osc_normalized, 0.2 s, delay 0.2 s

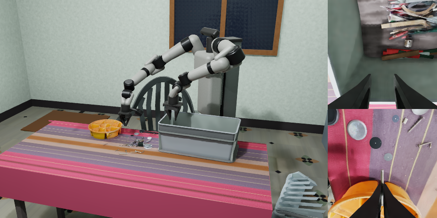R 528 -59 81, 5 -3 -100, 50 86 0, 2. L 308 192 186, 0 0 -100, -78 62 0, 29. Camera 900 1706 835, -31 -89 -34, -94 33 0

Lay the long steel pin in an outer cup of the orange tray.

[0.033, -0.068, 0.023, -0.006, -0.015, -0.055, 1.00, 0.113, -0.153, 0.026, -0.011, -0.003, 0.062, 0.35]
